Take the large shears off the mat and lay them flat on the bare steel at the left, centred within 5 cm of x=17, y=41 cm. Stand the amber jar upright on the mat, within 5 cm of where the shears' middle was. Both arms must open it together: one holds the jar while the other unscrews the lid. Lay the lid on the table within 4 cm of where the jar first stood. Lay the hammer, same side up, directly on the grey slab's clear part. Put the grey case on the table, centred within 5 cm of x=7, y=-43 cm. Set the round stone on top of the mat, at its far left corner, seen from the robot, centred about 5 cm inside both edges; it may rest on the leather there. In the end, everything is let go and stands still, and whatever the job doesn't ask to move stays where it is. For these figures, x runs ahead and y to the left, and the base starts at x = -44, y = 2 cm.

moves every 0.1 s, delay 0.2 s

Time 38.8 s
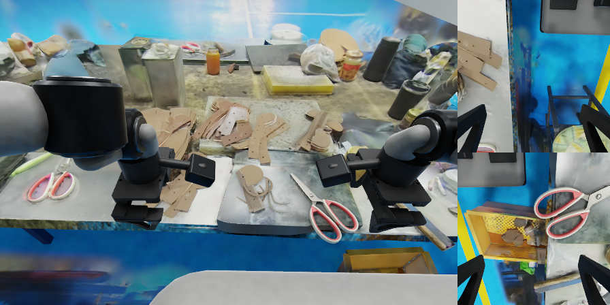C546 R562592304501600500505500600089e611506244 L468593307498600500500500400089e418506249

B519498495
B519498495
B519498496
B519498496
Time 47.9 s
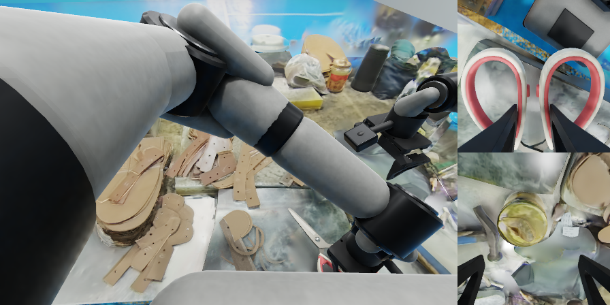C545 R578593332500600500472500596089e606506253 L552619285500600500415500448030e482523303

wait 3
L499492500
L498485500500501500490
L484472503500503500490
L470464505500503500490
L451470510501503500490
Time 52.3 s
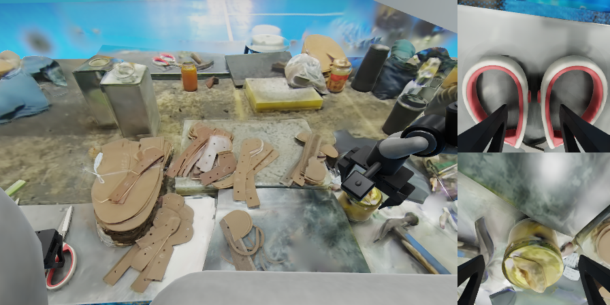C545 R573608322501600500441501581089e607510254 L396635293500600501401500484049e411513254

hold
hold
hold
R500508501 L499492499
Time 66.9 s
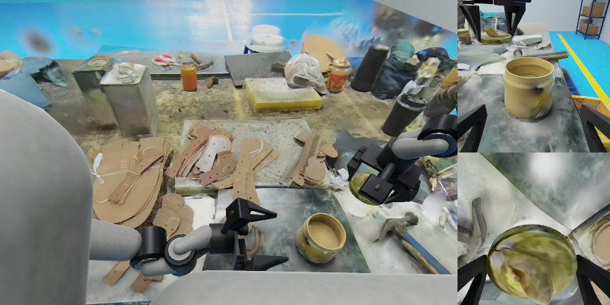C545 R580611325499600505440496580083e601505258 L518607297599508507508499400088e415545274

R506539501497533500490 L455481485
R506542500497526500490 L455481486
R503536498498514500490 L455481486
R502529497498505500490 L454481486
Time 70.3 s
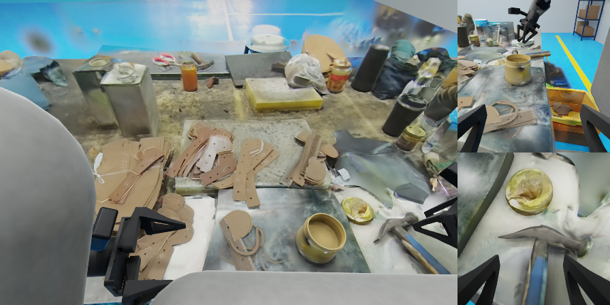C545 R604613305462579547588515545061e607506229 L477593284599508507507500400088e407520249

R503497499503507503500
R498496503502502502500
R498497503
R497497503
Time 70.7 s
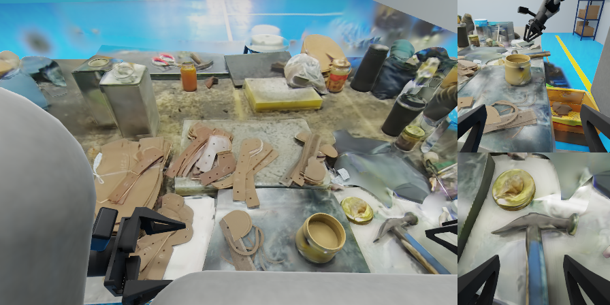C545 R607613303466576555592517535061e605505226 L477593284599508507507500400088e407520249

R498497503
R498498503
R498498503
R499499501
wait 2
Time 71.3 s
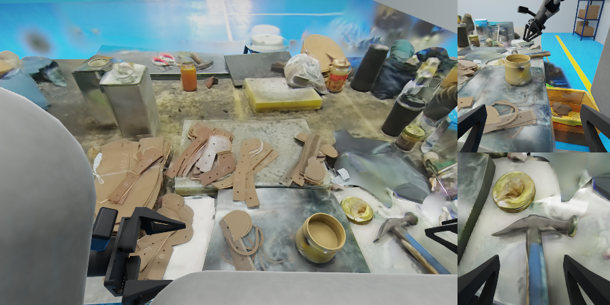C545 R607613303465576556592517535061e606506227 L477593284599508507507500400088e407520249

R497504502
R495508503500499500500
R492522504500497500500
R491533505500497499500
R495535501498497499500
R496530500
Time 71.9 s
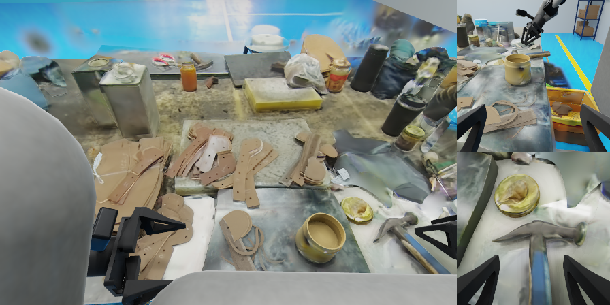C545 R603620306464575556591516537061e608509232 L477593284599508507507500400088e407520249

R501524500
R503522499
R502517500
R503514501
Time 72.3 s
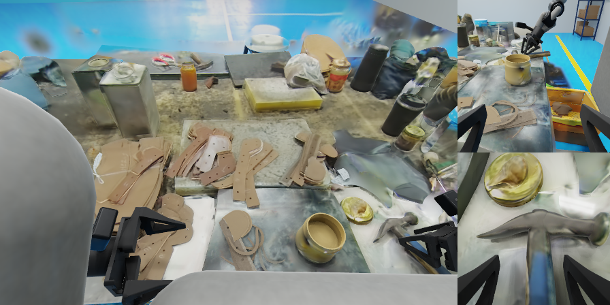C545 R602630305462575554590518539061e610515241 L477593284599508507507500400088e407520249

R503508501500500499460
R503503501500500499460
R504499501501500499460
R503499501501500500473
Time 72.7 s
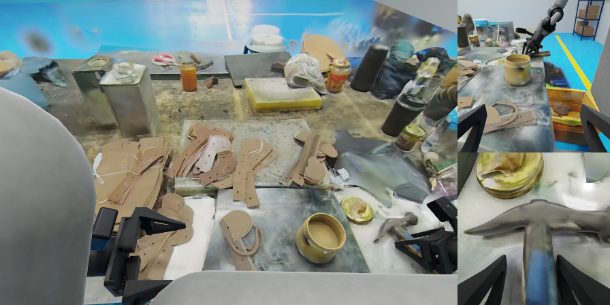C545 R602634305462576553590518539028e611518244 L477593284599508507507500400088e407520249

R503499501500500499473
R503499501500500499473
R502494500
R502490500
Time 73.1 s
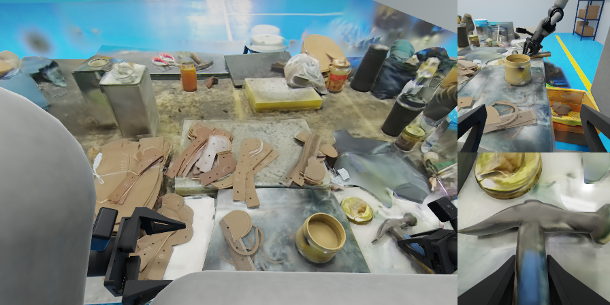C545 R602634305462575554590517539028e611518243 L477593284599508507507500400088e407520249

R501478501
R500467502
R499469505
R500477505
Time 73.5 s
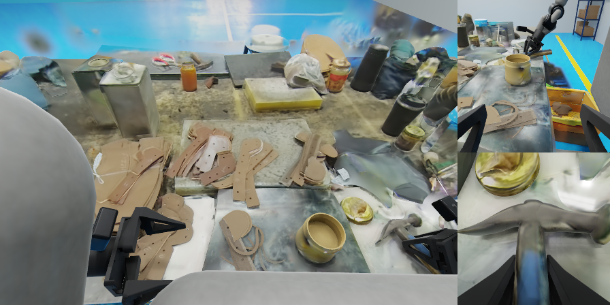C545 R603629304463577552591518538028e610515240 L477593284599508507507500400088e407520249

R498488502
R497492502
R497495503
R497495502
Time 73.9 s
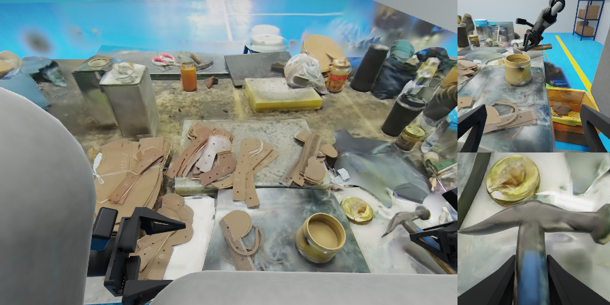C545 R603624305464576553591517538028e609511236 L477593284599508507507500400088e407520249

R497495502
R497495503
R498496502
R499497501
R499498501
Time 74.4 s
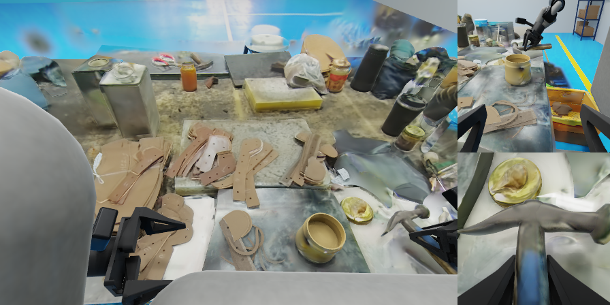C545 R603623305463576553591517538028e609511236 L477593284599508507507500400088e407520249

hold
hold
R500492501
R499485502500502500490
R492473516501504500490
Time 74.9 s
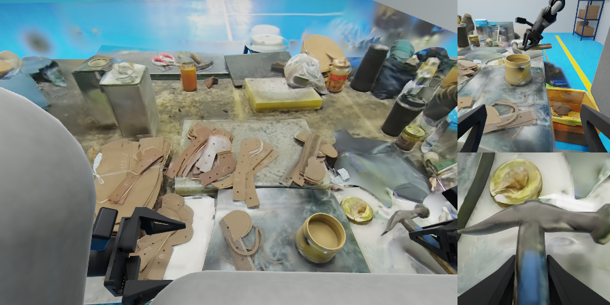C545 R602623305463576553591517539028e608510235 L477593284599508507507500400088e407520249

R486466528501506500490
R475470546503507500490
R469480556502508500490
R462494557500508500490
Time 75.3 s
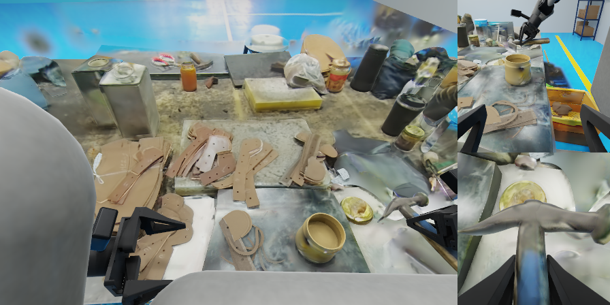C545 R598612314467576556593517531028e608508234 L477593284599508507507500400088e407520249

R456498558500506501490
R457500557500506501490
R460503555500507501490
R464504554499508500490
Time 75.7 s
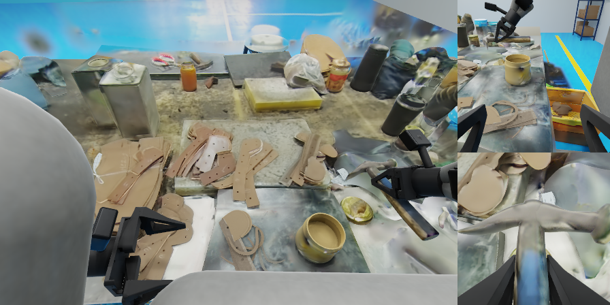C545 R583609339473575560596517522028e608513249 L477593284599508507507500400088e407520249

R462504555499508500490
R460503556500507501490
R458502556500507501490
R459503555499507500490
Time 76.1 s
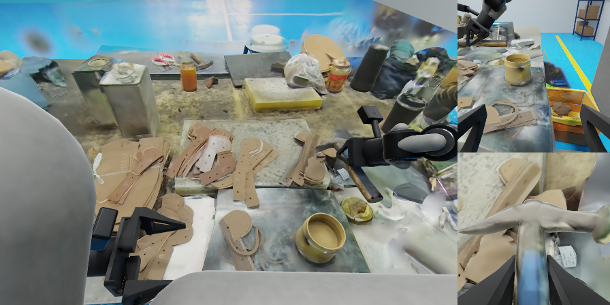C545 R571610362481575563598516510028e604522269 L477593284599508507507500400088e407520249

R459502555499507500490
R456499558501507500490
R454492563503507501490
R458500555503506501490
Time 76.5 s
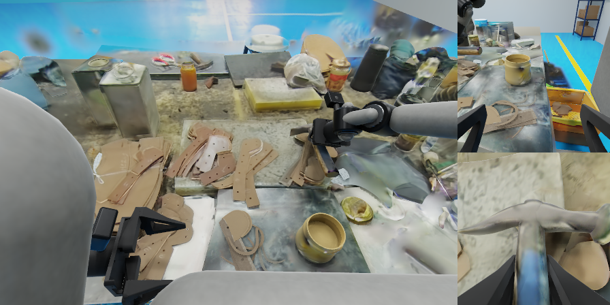C545 R558614383489577563599516498028e588529288 L477593284599508507507500400088e407520249

R463514543501504500490
R476524521
R486525505e470512508
R495513500e484503503
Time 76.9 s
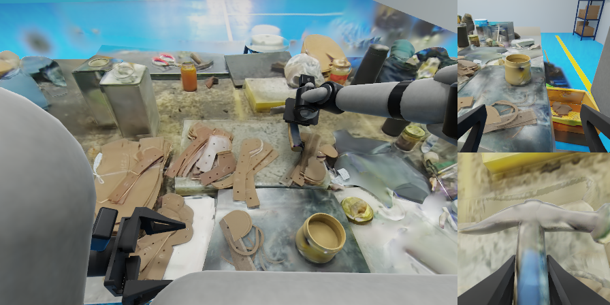C545 R546615403493575566598516492028e569535300 L477593284599508507507500400088e407520249

R501499504
R502491507
R502493505
R501495504
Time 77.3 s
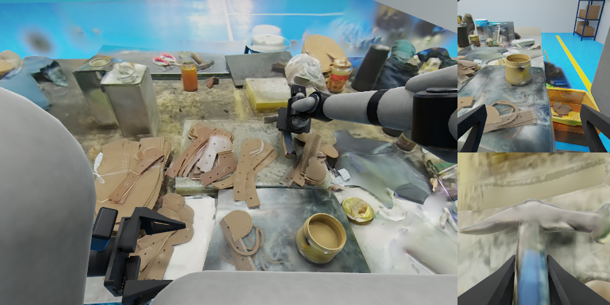C545 R545620401492576564598516493028e564538302 L477593284599508507507500400088e407520249

R500495504
R501496503
R500497502
R499498501
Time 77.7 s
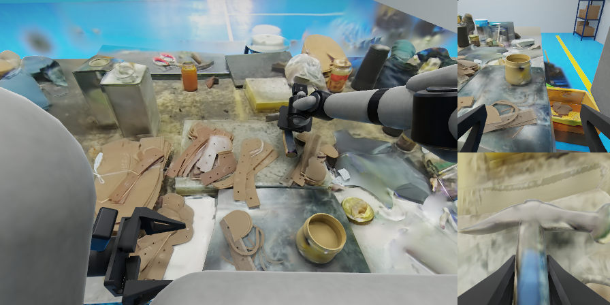C545 R546619402493576565598516492028e564537302 L477593284599508507507500400088e407520249

hold
hold
hold
hold
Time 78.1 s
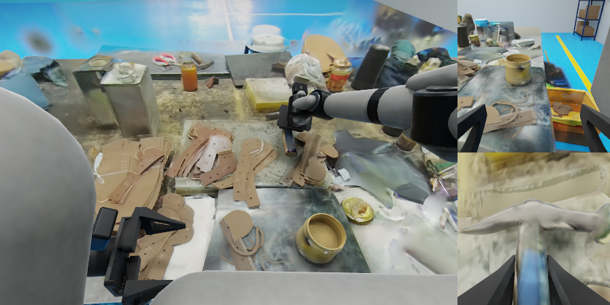C545 R546619402493575565598516492028e563537302 L477593284599508507507500400088e407520249

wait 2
R497502500
R495505500
R494510499
R495515498
R498516497
R499513498
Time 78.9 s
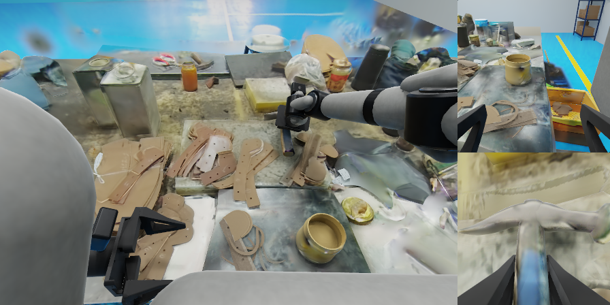C545 R544621403493575566598517491028e561539303 L477593284599508507507500400088e407520249

R500507499499500500525e493501500
R499504499499500500525
R498501499500499500522
R498505496499499500505
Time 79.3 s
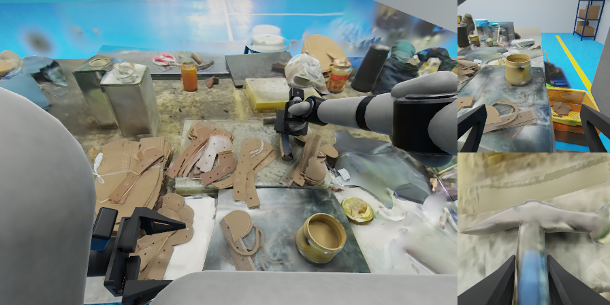C545 R544623404493575566598517491048e559540303 L477593284599508507507500400088e407520249

R500509493
R500509493
R499507494
R500506496
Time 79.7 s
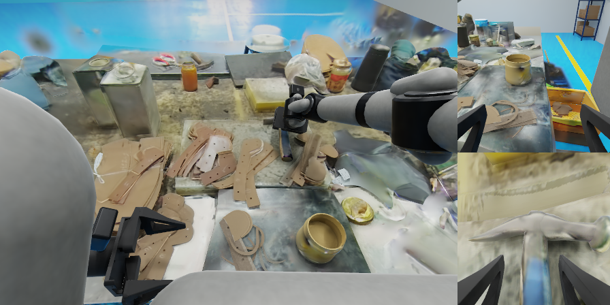C545 R543622404493574567598517492052e559540303 L477593284599508507507500400088e407520249

R501504497
R501502499
hold
hold
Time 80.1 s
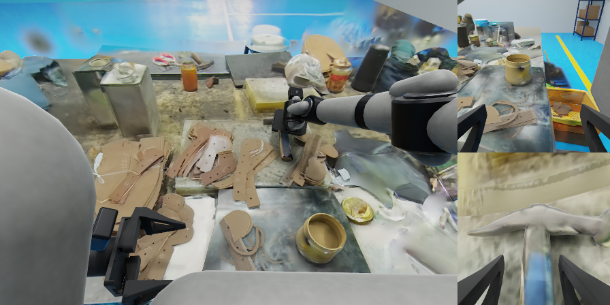C545 R543624403492575566598517492052e559540303 L477593284599508507507500400088e407520249

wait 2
R500492500
R500486499
R503472498500499499500
R508460498500498499500
R523462486499497499538
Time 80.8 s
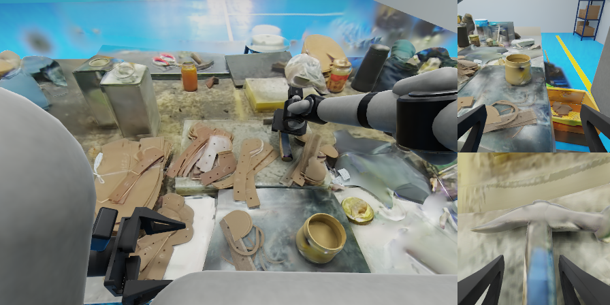C545 R542620402491576565598517493052e563536302 L477593284599508507507500400088e407520249

R537469475499495498538
R552480464498495497525
R556485460498495497506
R554488459498494498500
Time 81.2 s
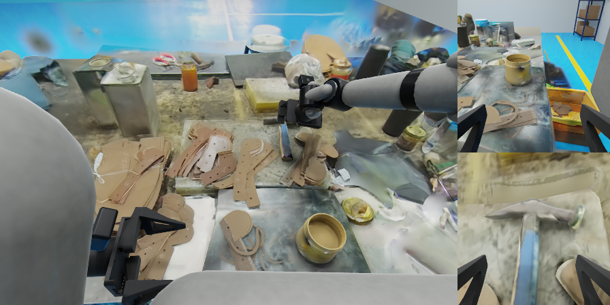C545 R552610391488578561599515501089e576525295 L477593284599508507507500400088e407520249

R552489460499493498500
R552491459499493497500
R551493458499493497500
R550492459499493498500
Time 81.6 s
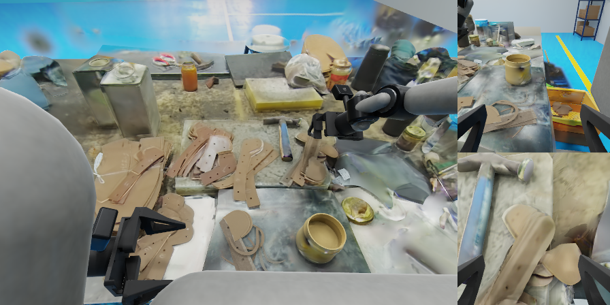C545 R572609372485582556599512510089e590514281 L477593284599508507507500400088e407520249

R550492459499493498500
R550492459499493497500
R549493458499492497500e518489460
R549493459499492498500e517492460
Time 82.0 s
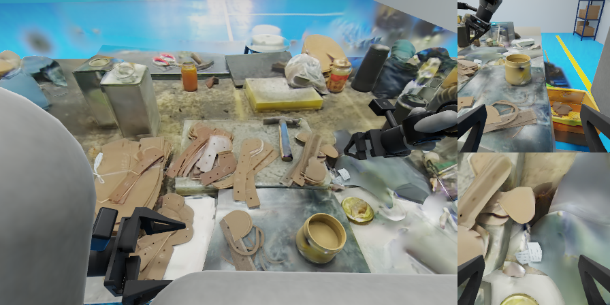C545 R592608353482584551598509520089e598508266 L477593284599508507507500400088e407520249

R551495458498494498500
R553497458498494497500
R554496462499493497500
R558493467500493496500
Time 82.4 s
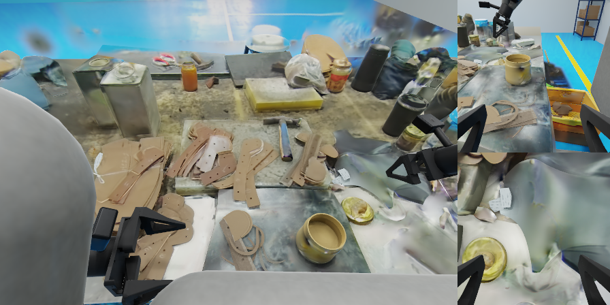C545 R610609334478587544595508531090e603506253 L477593284599508507507500400088e407520249

R559494468499493496500e508503478
R560496471499493497500e508507486
R563501470499494497500
R564506468497494496500
